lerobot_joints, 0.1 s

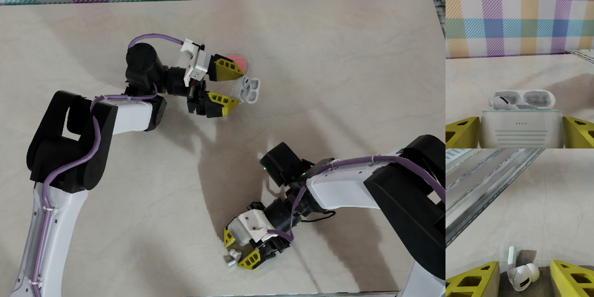R joints 35 108 41 -17 -62 -82, 137 -28 12, -46 75 -47, 85 53 0, 38. L joints -21 150 95 68 81 -13, 440 -41 92, -21 -98 3, -98 22 2, 59. Camera -10 -6 795, 42 -1 -91, -4 -100 -1
{"right_j1.pos": 35.4, "right_j2.pos": 108.0, "right_j3.pos": 41.3, "right_j4.pos": -16.9, "right_j5.pos": -61.6, "right_j6.pos": -82.0, "right_grip.pos": 41, "left_j1.pos": -21.2, "left_j2.pos": 150.3, "left_j3.pos": 94.5, "left_j4.pos": 68.1, "left_j5.pos": 81.5, "left_j6.pos": -12.5, "left_grip.pos": 64}

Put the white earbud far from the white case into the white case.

{"right_j1.pos": 35.5, "right_j2.pos": 108.0, "right_j3.pos": 41.8, "right_j4.pos": -18.3, "right_j5.pos": -61.6, "right_j6.pos": -82.4, "right_grip.pos": 41, "left_j1.pos": -21.2, "left_j2.pos": 150.3, "left_j3.pos": 94.5, "left_j4.pos": 68.1, "left_j5.pos": 81.5, "left_j6.pos": -12.5, "left_grip.pos": 50}
